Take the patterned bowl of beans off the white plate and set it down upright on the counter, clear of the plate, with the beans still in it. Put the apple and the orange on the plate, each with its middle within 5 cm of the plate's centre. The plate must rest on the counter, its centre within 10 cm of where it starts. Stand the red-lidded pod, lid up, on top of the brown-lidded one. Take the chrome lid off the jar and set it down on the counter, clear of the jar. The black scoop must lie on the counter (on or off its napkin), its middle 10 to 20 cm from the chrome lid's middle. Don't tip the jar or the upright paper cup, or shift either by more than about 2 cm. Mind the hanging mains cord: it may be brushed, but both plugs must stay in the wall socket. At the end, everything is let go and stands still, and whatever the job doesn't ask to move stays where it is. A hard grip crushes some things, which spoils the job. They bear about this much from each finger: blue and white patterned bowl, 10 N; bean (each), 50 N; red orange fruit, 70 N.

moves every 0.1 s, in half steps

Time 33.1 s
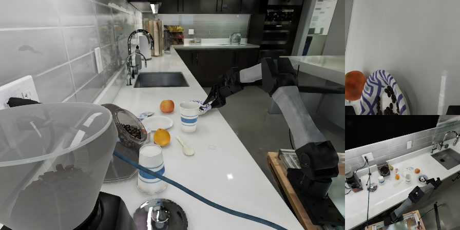C524 R543598493423555532562576518034

R503502501
R503502501
hold
hold
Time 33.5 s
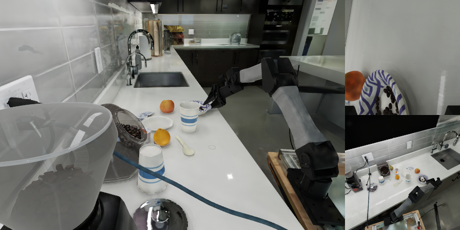C524 R543598493424556532563576518033

hold
hold
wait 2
R513482505501500508500
R527466512504498518500
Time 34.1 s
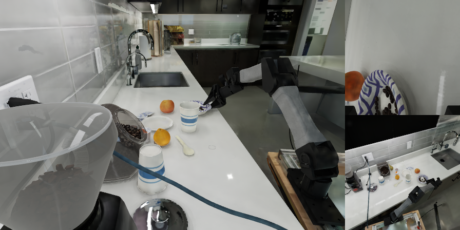C524 R543598493424556532563575518033

R538452516505498526500
R549442522506498532500
R546412510513496529500
R534386493520492524500
